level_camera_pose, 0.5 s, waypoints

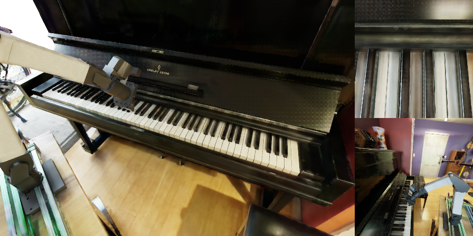R -212 495 568, 22 80 55, 92 1 -38, 0. Camera 548, -3 70 72, 100 4 0
R447624392522580555592501462000

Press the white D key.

R446637390521583552592501461000
